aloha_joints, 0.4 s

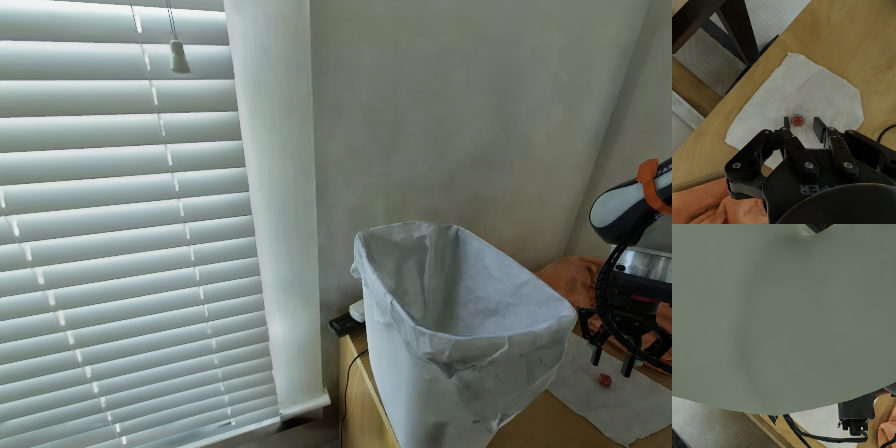R joints -21 30 -3 -112 14 121 15, 486 -180 45, -24 31 -92, 77 63 1, 40. Camera 256 429 506, 88 -27 -39, -29 -96 -1
[-0.374, 0.522, -0.057, -1.961, 0.246, 2.113, 0.270, 0.46]

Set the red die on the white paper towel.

[-0.369, 0.377, -0.068, -1.966, 0.224, 1.971, 0.313, 0.45]
